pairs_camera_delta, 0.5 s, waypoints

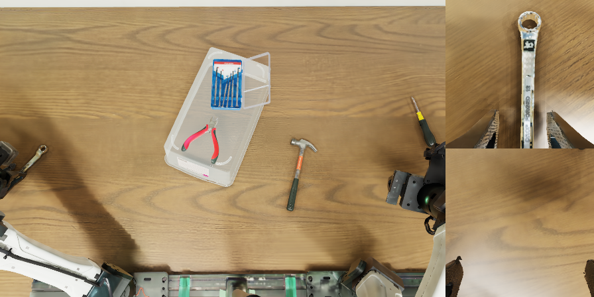R 399 80 781, 9 -13 99, 98 20 -7, 91. L -503 56 907, 33 -16 93, 80 57 -19, 36. Camera 898, 0 -32 -95

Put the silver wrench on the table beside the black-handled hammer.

R: rotation rx=+0.0 ry=-0.1 rz=-0.1 grip=+1 | L: position x=+10 y=-1 z=+6 rotation rx=-0.7 ry=+0.8 rz=-0.4 grip=+1
